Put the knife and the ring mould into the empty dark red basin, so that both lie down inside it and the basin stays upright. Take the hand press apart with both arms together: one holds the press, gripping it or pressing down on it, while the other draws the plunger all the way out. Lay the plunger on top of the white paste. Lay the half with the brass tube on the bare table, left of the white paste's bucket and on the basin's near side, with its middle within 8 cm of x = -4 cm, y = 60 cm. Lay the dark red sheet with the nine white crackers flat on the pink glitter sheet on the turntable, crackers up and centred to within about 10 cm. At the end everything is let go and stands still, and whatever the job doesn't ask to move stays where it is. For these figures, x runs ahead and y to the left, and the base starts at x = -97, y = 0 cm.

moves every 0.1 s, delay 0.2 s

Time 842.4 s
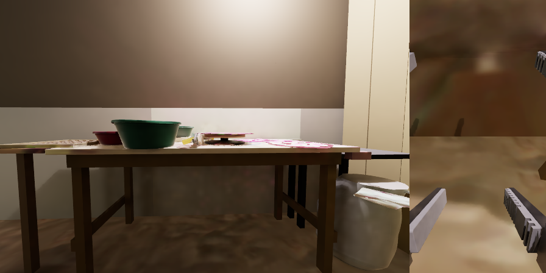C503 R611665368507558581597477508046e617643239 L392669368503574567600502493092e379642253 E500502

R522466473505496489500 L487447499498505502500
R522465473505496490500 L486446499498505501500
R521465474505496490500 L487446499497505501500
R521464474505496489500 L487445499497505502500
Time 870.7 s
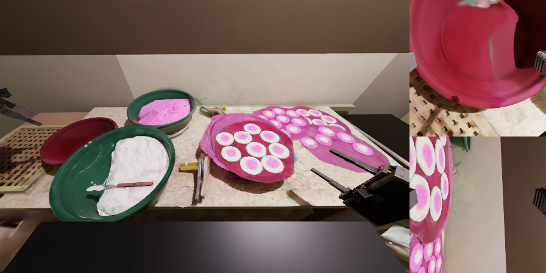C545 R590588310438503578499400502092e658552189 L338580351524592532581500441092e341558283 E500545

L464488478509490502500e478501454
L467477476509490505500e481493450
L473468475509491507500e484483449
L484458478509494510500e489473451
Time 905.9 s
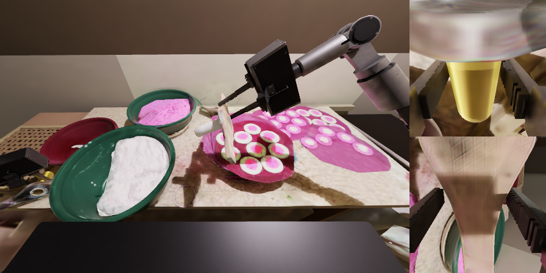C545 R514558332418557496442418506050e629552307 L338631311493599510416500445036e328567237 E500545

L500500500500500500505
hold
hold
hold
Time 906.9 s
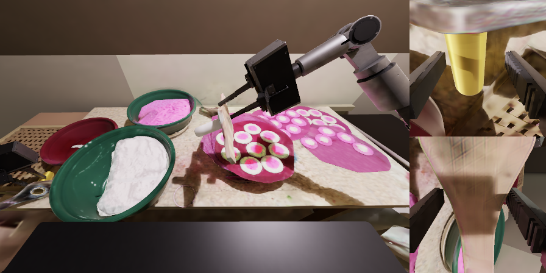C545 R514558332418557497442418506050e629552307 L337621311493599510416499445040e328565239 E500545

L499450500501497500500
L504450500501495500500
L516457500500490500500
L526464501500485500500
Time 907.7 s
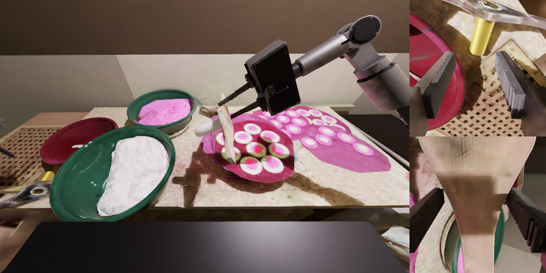C545 R514558332418557497442418506050e629552307 L346586311491599508434500425031e330546252 E500545

L518488501500491501500
L504497500
hold
hold
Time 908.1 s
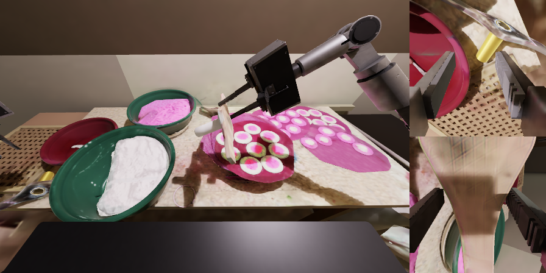C545 R514558332418557497442418506050e628552307 L356579311489599507448500415031e333537257 E500545

R495501500e497499501
R480505503498503499490e486497506
R461512504496506497490e472493512
R446518503496507495490e459489514
R433522500497507494490e447486515
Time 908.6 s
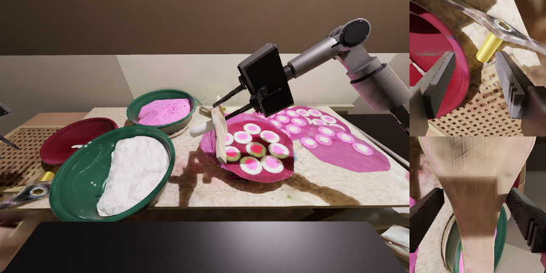C545 R508561333419558498442419511050e624551309 L356579311489599507448500415031e333537257 E500545

R427526497499508493490e440484511
R424529491501509494490e436482506
R425529486503508495490e435482500
R431528481505506495490e436483494
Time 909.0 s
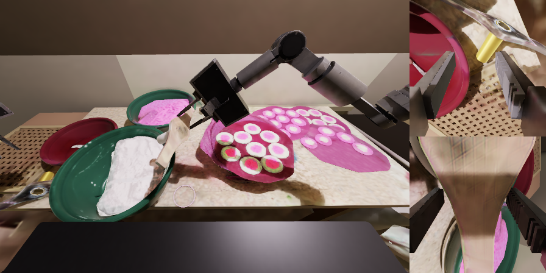C545 R479571334425565506437425522050e601545314 L356579311489599507448500415031e333538257 E500545

R439524479507504497490e442485490
R450520481507503498490e452488488
R463515484506502499490e464492489
R479508490504501500490e480496493
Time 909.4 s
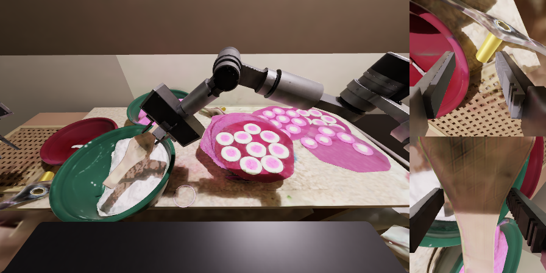C545 R451582327430569518435427523050e577539312 L356579311489599507448500415031e333538257 E500545

R492502495e493498497
R498500499
hold
hold
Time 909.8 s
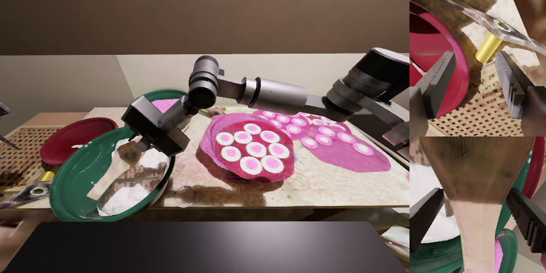C545 R443585323430568522435427521050e568537309 L356579311489599507448500415031e333538257 E500545

hold
R497504501
R493509502
R492511502
R495507501
R495508501
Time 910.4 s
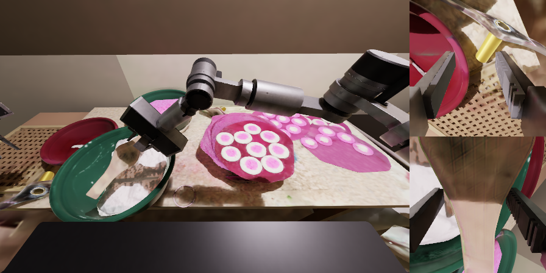C545 R441587324430568523435426520050e567538308 L356579311489599507448500415031e333538257 E500545

R493510502500499500490
R492511502
R495507501
R497507500
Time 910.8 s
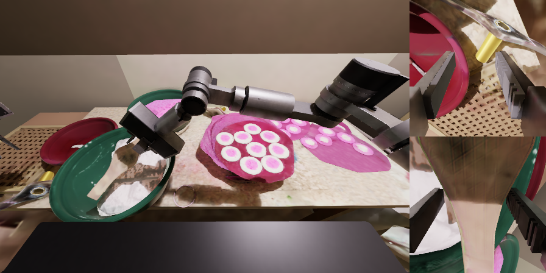C545 R439591325430568523435426520050e564540308 L356579311489599507448500415031e333538257 E500545

R497510501
R498511501
R500510500
R500506499500500500540
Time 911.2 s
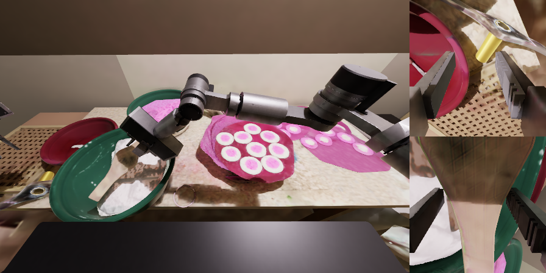C545 R437595326430568523435426520050e563543308 L356579311489599507448500415031e333538257 E500545

R500501500500500500540
R500500500500500500537
R500500500500500500523
R500500500500500500510
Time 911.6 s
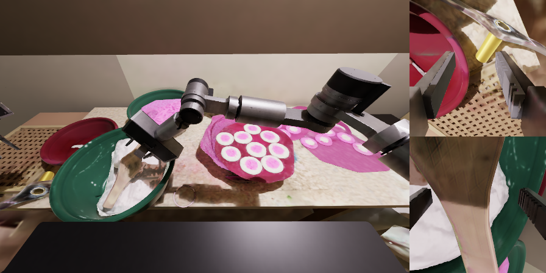C545 R437597326430568523435426520075e563544308 L356579311489599507448500415031e333538257 E500545

hold
hold
hold
R506500498
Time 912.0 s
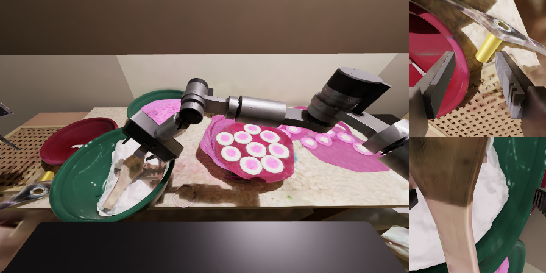C545 R437597326430568523435426520091e563544308 L356579311489599507448500415031e333538257 E500545

R511500497
R513500497
R509500498
R514490497
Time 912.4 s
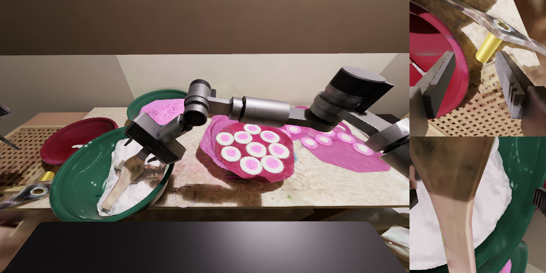C545 R440597324430568522435426521091e565544309 L356579311489599507448500415031e333538257 E500545

R522482494
R526474492
R528469492
R531468494
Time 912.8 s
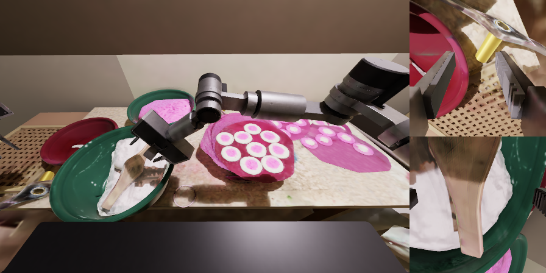C545 R447592322430568522435426520091e573539311 L356579311489599507448500415031e333538257 E500545

R534469495501499500500
R539469495
R543469496500499501500
R546469497500498502500
